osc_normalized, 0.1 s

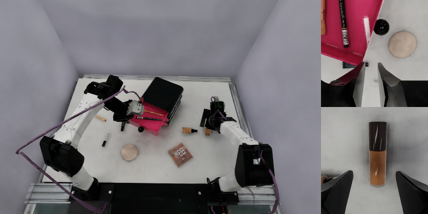R 351 -307 69, 55 -15 -82, -26 -97 0, 65. L 296 132 219, -3 -58 -82, -99 11 -4, 22. Camera -99 0 938, 55 -2 -84, 0 -100 3

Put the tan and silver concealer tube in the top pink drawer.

[0.000, 0.000, 0.000, 0.000, 0.000, 0.000, -0.49, -0.025, 0.083, -0.003, 0.095, -0.030, -0.047, 0.31]
